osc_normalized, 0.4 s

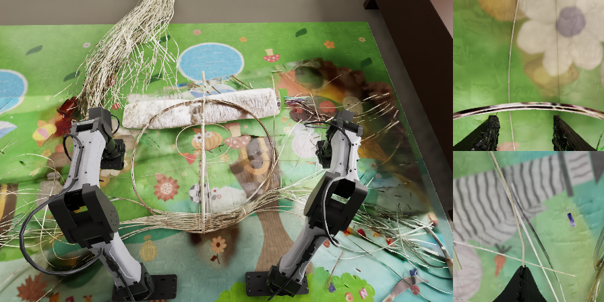R 392 -426 66, -1 -16 -99, -100 -2 2, 0. L 398 322 96, 1 10 -100, 100 5 2, 40. Camera 51 -38 917, 42 -3 -90, -3 -100 1

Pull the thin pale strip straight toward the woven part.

[0.000, 0.000, 0.000, 0.000, 0.000, 0.000, 1.00, 0.022, 0.093, 0.003, -0.008, -0.008, -0.003, 0.04]
